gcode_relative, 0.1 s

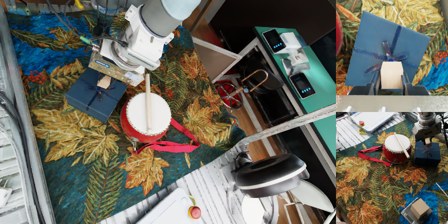R 463 -164 140, -12 -24 -96, -42 -87 27, 30. Camera 772 -317 668, -24 50 -83, 38 84 40

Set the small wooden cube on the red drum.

G91 G1 X0.0 Y0.0 Z0.0 A0.0 B0.0 C0.0 S0.0
